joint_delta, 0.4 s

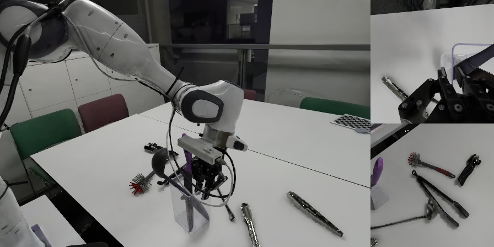R joints -11 28 -23 -107 5 114 -31, 448 -312 146, -34 8 -94, 9 99 6, 24. Camera 27 -664 627, 66 63 -41, 67 -74 -6

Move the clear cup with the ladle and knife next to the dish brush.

R500500499500498499505501
